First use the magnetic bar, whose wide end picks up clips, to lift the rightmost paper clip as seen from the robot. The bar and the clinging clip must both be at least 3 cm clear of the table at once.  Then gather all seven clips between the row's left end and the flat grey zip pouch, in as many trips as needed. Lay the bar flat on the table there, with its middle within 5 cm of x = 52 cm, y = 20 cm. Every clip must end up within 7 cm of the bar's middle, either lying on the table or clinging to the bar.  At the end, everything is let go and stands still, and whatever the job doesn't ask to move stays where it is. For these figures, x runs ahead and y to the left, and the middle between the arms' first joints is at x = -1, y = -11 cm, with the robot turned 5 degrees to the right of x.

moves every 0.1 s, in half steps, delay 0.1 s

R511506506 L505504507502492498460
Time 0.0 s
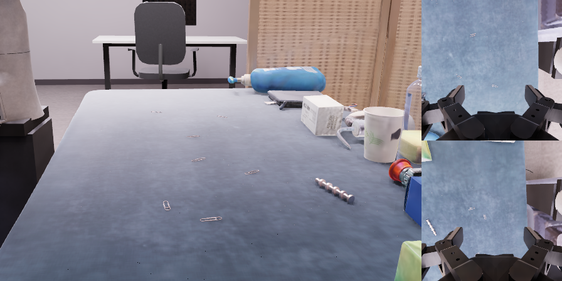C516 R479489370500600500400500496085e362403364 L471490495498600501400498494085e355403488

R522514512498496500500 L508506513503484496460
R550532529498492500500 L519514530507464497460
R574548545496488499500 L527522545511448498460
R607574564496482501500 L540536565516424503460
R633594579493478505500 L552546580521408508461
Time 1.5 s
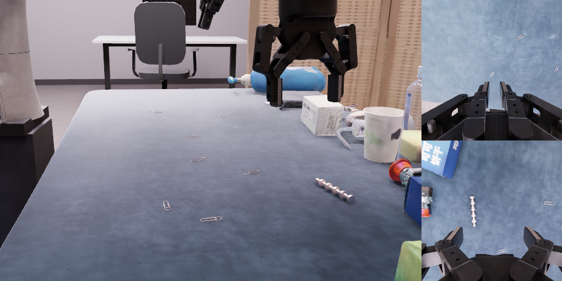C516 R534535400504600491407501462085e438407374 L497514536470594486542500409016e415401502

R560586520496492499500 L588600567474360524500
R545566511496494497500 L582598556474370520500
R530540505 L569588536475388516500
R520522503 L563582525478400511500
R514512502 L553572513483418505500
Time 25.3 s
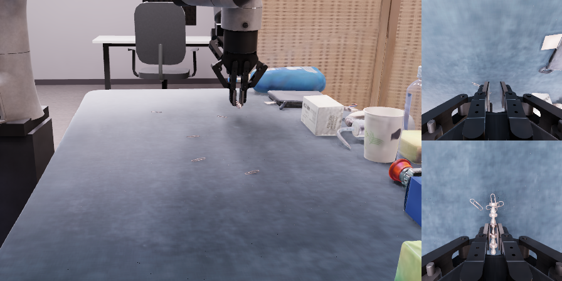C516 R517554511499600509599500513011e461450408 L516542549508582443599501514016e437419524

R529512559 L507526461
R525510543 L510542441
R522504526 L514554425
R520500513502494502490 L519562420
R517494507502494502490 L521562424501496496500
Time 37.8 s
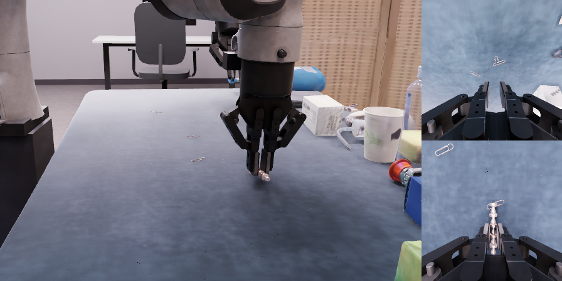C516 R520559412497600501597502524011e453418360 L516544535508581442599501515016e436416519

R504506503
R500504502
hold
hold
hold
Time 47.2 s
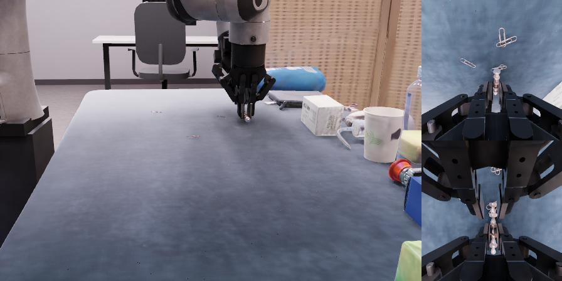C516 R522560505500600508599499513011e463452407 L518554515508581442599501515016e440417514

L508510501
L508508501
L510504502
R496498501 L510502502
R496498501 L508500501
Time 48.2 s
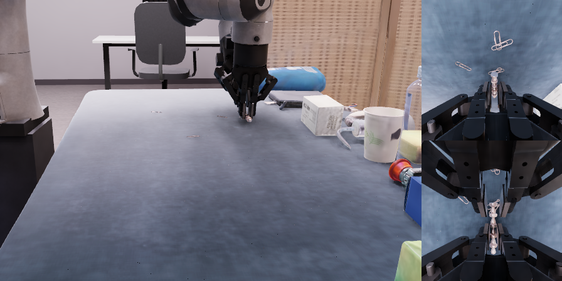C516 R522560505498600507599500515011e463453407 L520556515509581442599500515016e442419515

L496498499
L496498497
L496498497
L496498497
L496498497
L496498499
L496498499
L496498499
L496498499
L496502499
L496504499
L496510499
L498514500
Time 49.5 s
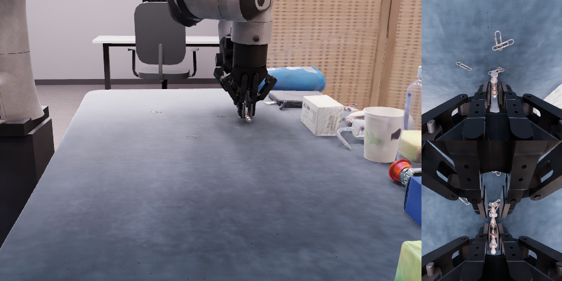C516 R522560505498600508599501515011e463453407 L519556515508581441599501515016e442419515

L500518500
L502520502
L504522503
L506524503
L507524505
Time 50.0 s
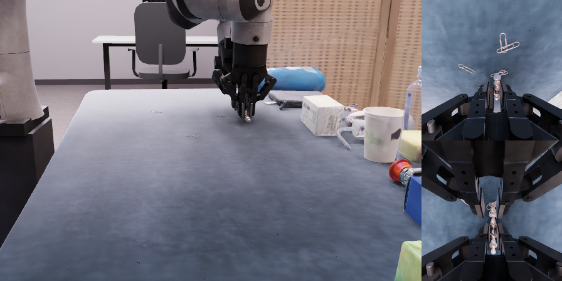C516 R522560505498600508599501515011e463453407 L518558514507580441599502515016e442419515

L509526506
L509526506
L507526505
L507524505
L507524505
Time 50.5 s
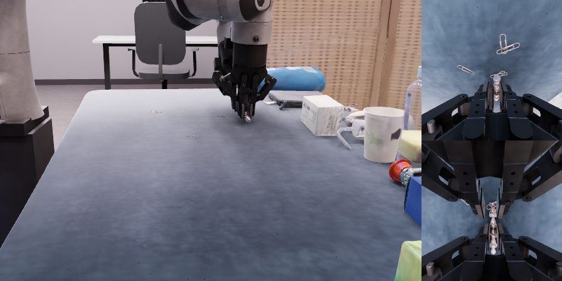C516 R522560505498600508599501515011e463453407 L519558514508580440599501515016e443420516

L507524505
L507524505
L507520505
L508510503
L506504503
L504504503
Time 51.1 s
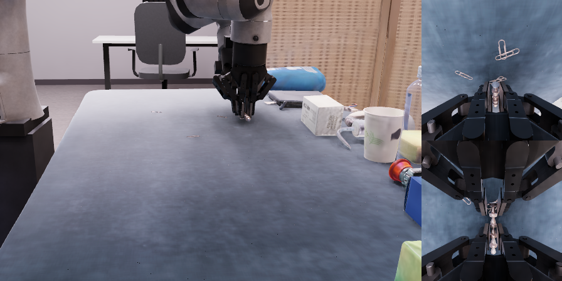C516 R521560505498600508599501515011e463452407 L519561514508580441599501515016e444421516

L503504505
R500492502 L503504505
R497484504 L503504505
R497474506 L504504503
R497466508 L504504503
R495464505 L502504502
R494464501 L500504502
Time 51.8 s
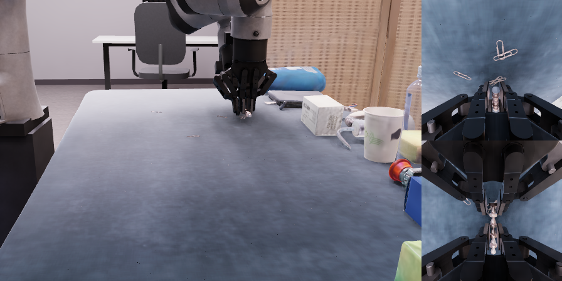C516 R522557506499600508599500515011e463451406 L519561514508580441599501515016e444421516

R494470487 L500504502
R494476475 L500504502
R498480449 L500492502
R499484431 L498480502
R494482428497504504490 L497466508
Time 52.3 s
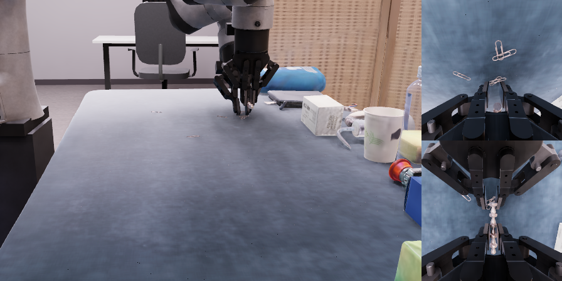C516 R523552501500600508599499514011e462446403 L520561515509580441599500515016e444421516

R486478437498508502490 L493452515
R455476428498516502490 L484420538
R429474417496526501490 L472390560
R397478398496534501490 L447356597
R378480382494538501490 L428334626
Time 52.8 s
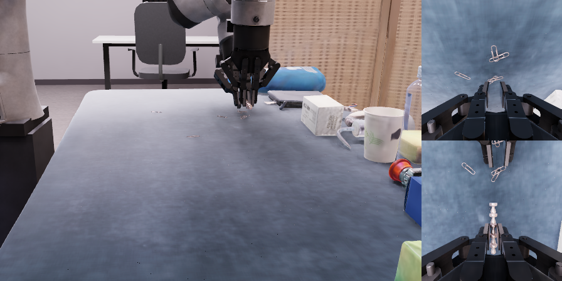C516 R520550490499600507600500506011e461436396 L520556521510581442599499515016e441419516

R365488374492542501490 L411330647
R357494373492544499490 L399336656495500505500
R370504389492540499490 L395350655495502505500
R386510404494536499490 L394362653495504505500
R424514435496528497490 L402378640495504503500
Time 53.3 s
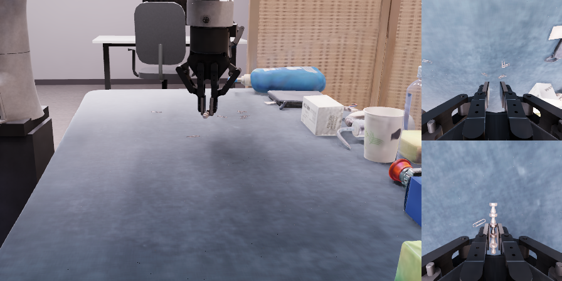C516 R497551469499600503598502482011e450419387 L506531551511581442599498516016e428411520

R456516460498522498490 L407390631497504504500
R483508483499514496490 L422406607497504506500
R498502500501508496490 L431418588497506506500
R506496511 L447434560495506505500
R508492515 L459450542495506507500
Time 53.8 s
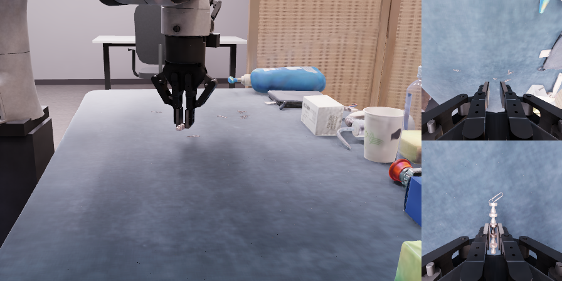C516 R488555461498600501596502472011e445414386 L493516576512581443599497517016e423410525

R508492515 L470466521495506507500
R508492515 L477474506495506507500
R508494513 L480476497495506507500
R506496511 L481476493495504507500
R507498507 L479474492497504506500
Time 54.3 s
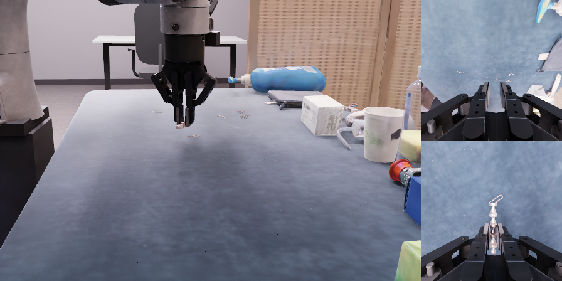C516 R488554462500600502596501471011e445414386 L491514581512581442599497516016e423412527

R507500505 L479472492497504506500
R508502503 L481472493497502506500
R506502501 L485478493
R502504500 L491484492
R500504502 L495492493
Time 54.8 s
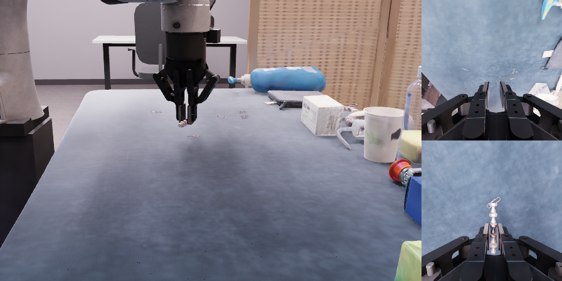C516 R489553463501600502596499471011e444414387 L489512581508580441599500514016e423412527

R498504502 L499496494
R498504502 L499502494
R498504502 L499504494
R498504502 L499504494
L499504496
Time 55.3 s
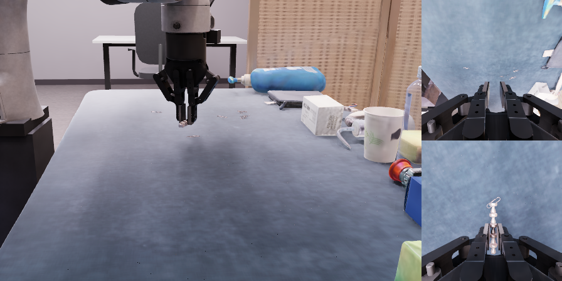C516 R489553463501600502596500471011e445414387 L488511580508580441599501515016e422411527

L501502496
hold
hold
hold
L504502503
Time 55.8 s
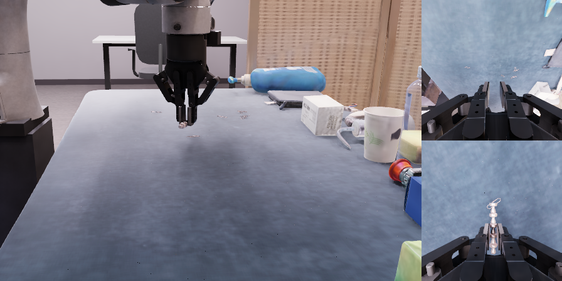C516 R489554463501600502596500471011e445414387 L488511579508580440599501515016e422411527

L503502505
L503502505
L501502504
L502502502
hold
hold
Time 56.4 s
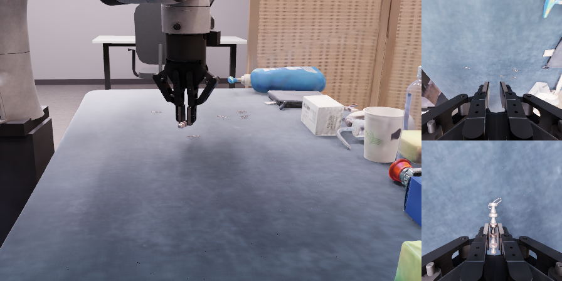C516 R489554463500600501596500471011e445414387 L488511580508580441599501515016e422411526

hold
R504500499
R506498501
R506500501
R506500501
R504506499
R502512498
R502518498
R502522498
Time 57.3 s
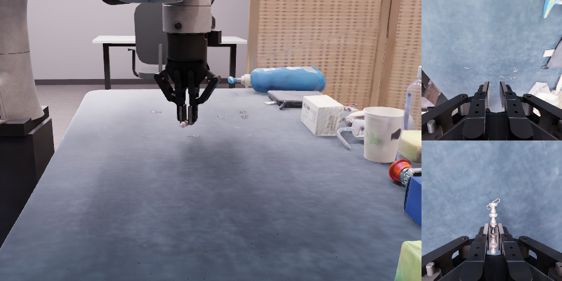C516 R490554463500600501596500472011e445415387 L488511580508580441599501515016e422411526

R504524499
R506526501
R506526503
R505526505
R505524507
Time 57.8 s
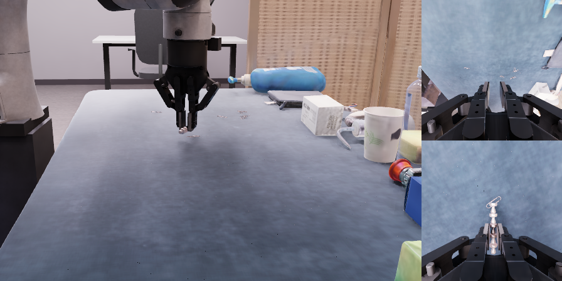C516 R489557462500600500596500472011e447416387 L488511580508580441599501515016e422411526

R505524509
R505518509
R505514509
R505510509
R505508509
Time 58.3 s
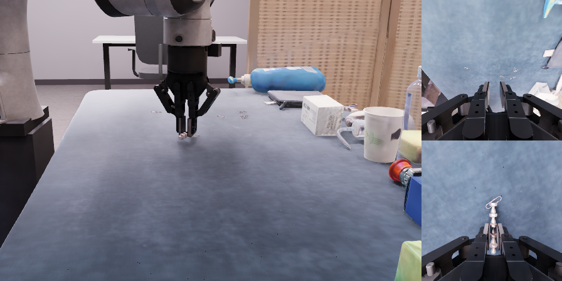C516 R489559462499600499596501472011e449418388 L488511580508580441599501515016e422411526

R505508509
R503508507
R501506504
hold
hold
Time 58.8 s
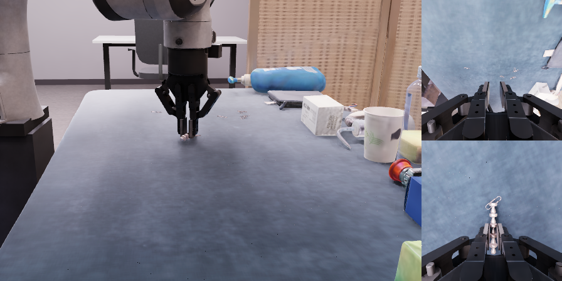C516 R490560463500600501596500471011e449418389 L488511580508580441599501515016e422411526

hold
R500484500
R500466500
R495456507
R490446513500496502490
R475442540498492502490
R461442564498488502490
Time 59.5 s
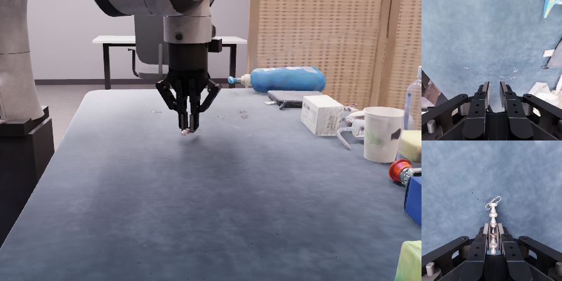C516 R490557466501600503596500472011e448417389 L488511580508580441599501515016e422411526

R445448598495482503490
R433458625495480503490
R426470642495478503490
R424484654497480506490
R428498650497480506490
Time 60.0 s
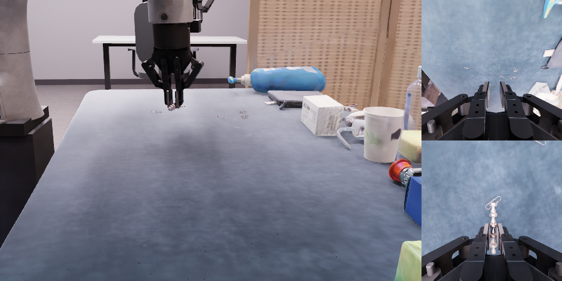C516 R480550486503600504599498483011e445418396 L488511580508580441599501515016e422411526

R437508646495482505490
R453518624495484505490
R464522608495486503490
R482526574495490503490
R494526550495494503490
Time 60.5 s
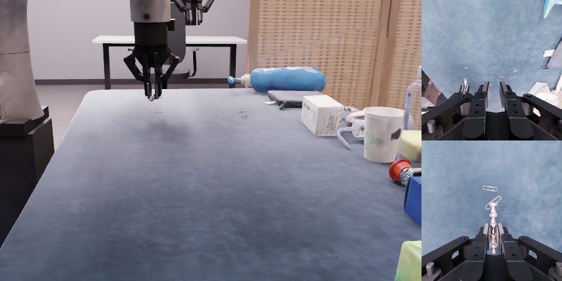C516 R466552512501600505600499496011e445428410 L488511580508580441599501515016e422411526

R504518525
R511506510
R510496502
R508490499
R504488499
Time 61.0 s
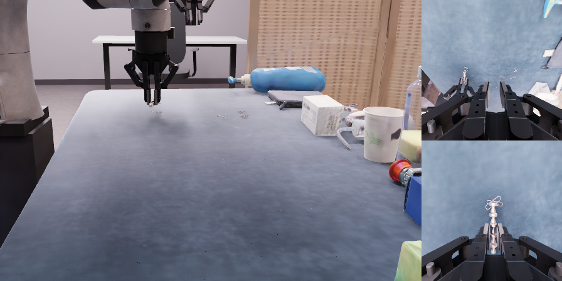C516 R466556516500600505600501496011e446433413 L488511580508580441599501515016e422411526

R502488498
R502490498
R498492500
R498494500
R496496499
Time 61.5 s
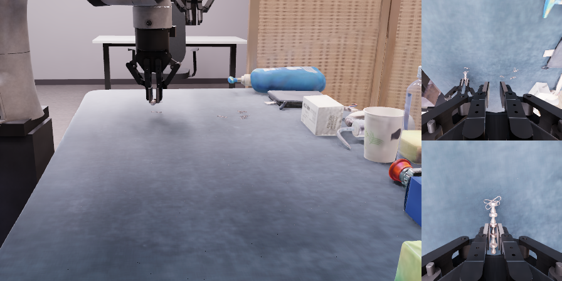C516 R467554516500600502600500496011e446433414 L488511580508580441599501515016e422411526

hold
hold
hold
hold
R500500500
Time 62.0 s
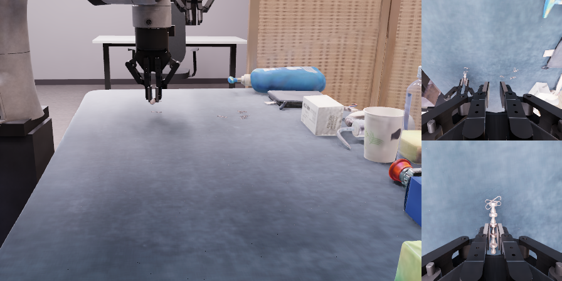C516 R467554516500600502600500497011e446433414 L488511580508580441599501515016e422411526

R499500504
R499500504
R499500504
R499506504
R499510504
R499516504
R499520504
R499522504
R501524504
R503522507
R505522507
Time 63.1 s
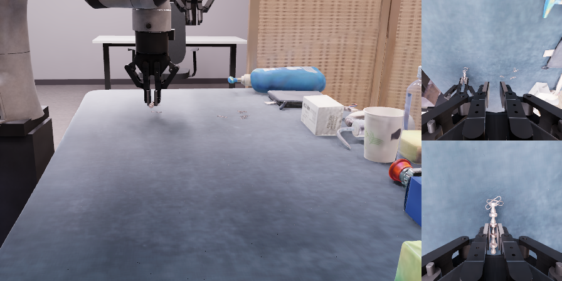C516 R466556515499600501600501497011e447434414 L488511580508580441599501515016e422411526

R507522507
R507522507
R509518510
R509514510503500494490
R508512511503498494490
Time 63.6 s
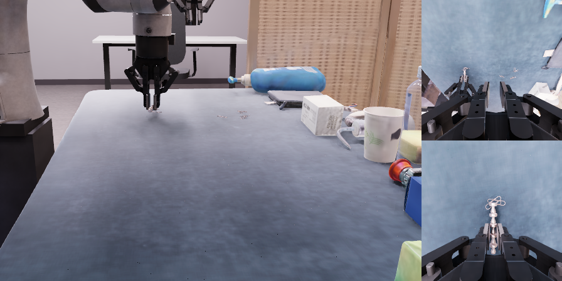C516 R466559515497600501600503497011e448436415 L488511580508580441599501515016e422411526

R509510510503498494490
R509510510503498494490
R509510510503500494490
R506508511503500494490
R505506509
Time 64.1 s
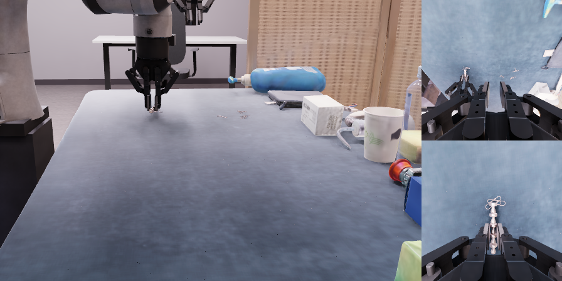C516 R467559516499600501600501497011e447436415 L488511580508580441599501515016e422411526

R501504506
hold
hold
hold
R500484498
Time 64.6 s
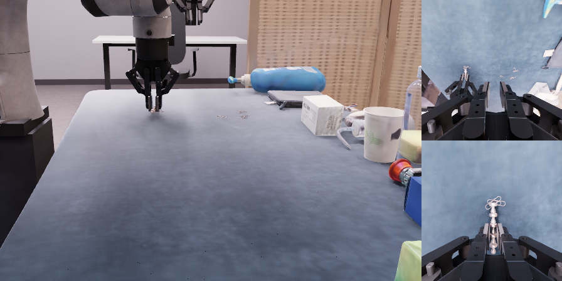C516 R467560517500600502600500498011e447436416 L488511580508580441599501515016e422411526

R500468498
R509456497502498500490
R517446497
R553438497504492501490
R588436496506488503490
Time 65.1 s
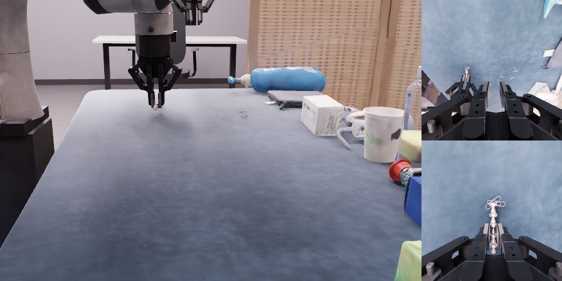C516 R469557518501600504600499497011e447436415 L488511580508580441599501515016e422411526

R626446497507484505490
R649458496507482507490
R656480501509480510490
R652500511509478510490
R627524517508480511490
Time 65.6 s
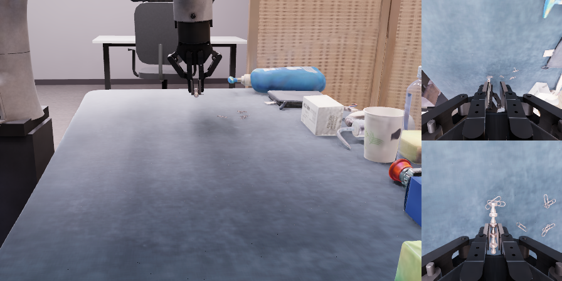C516 R499549518504599510600495505011e453441412 L488511580508580441599501515016e422411526

R604540521508482511490
R562544520508484513490
R531542519506488513490
R508528513504490511490
R496512513502492511490
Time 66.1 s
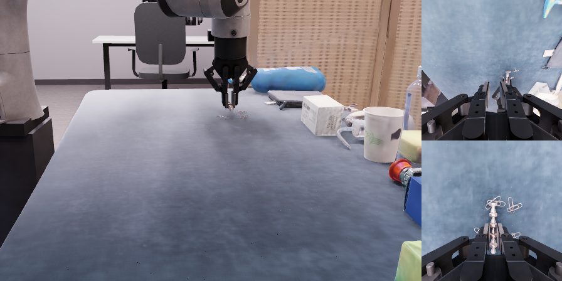C516 R513558519502599514599497511011e459453412 L488511580508580441599501515016e422411526

R492500513503494509490
R492494511503494507490
R492494509501494506490
R493496507501494506490
R493496505501494506490
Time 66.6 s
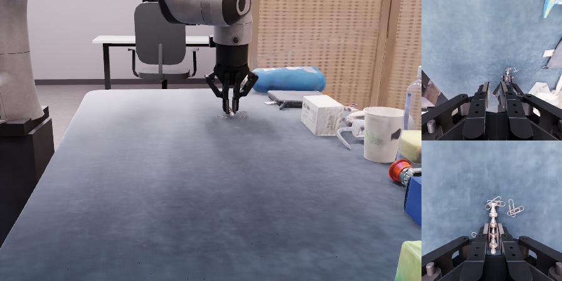C516 R513561520501599514599497512011e460456413 L488511580508580441599501515016e422411526

R491496505501494506490
R491496503501494506490
R491496503501496506490
R491496503501496506490
R491496503501496506490
R492496501501496506490
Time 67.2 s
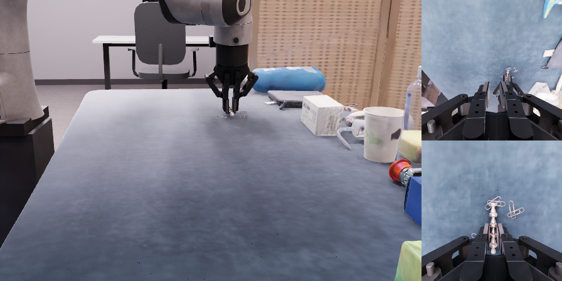C516 R513561520500599515599498513011e460457413 L488511580508580441599501515016e422411526

R496496499
R498496498
R500496498
R502496498
R502496498
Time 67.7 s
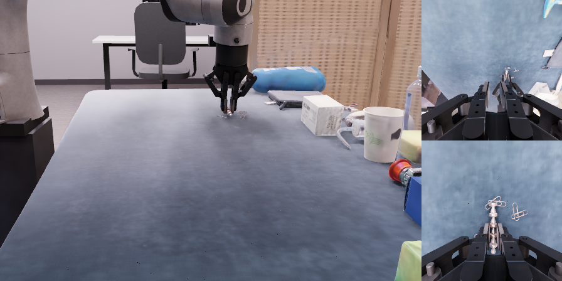C516 R512561520497599515599500515011e460457413 L488511580508580441599501515016e422411526

R502496498
hold
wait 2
R500498500498500500514
R500496500498500500513
R500494500498500500513
